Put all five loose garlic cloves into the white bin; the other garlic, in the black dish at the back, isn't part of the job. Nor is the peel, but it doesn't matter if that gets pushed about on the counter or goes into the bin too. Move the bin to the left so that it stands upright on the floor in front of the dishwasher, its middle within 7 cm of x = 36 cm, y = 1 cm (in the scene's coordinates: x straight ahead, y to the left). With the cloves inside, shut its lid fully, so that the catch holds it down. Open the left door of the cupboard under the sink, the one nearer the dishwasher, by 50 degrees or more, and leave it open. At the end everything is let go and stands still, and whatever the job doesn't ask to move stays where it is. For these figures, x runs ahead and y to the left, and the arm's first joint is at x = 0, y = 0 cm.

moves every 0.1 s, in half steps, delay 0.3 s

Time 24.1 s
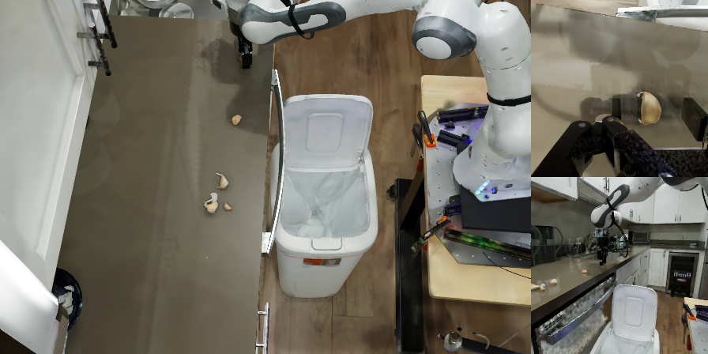C563 R496851520499600500510500400060e600747471

R503498499501500498461
R503498499501500498470
R503498499501500498479
R504500499501500498485
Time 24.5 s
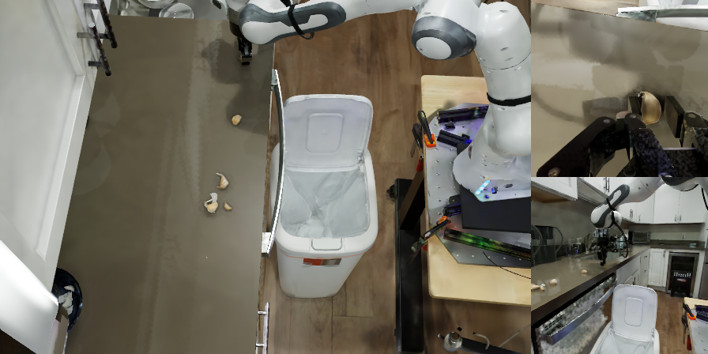C563 R496851520499600500510500400030e600747471

R503500499501500498485
R502500501501500498485
hold
hold
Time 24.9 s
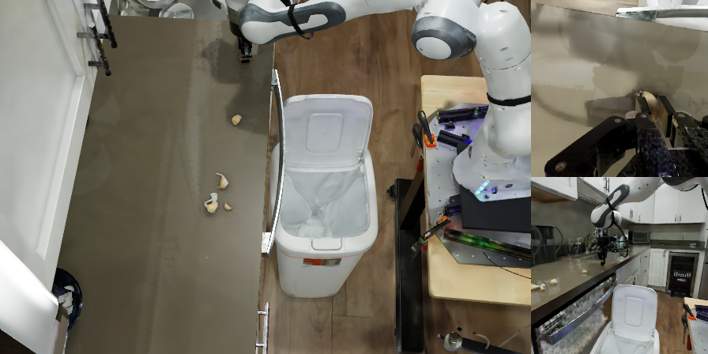C563 R496851520500600500510500400016e600747471

hold
hold
R504478501
R508456500
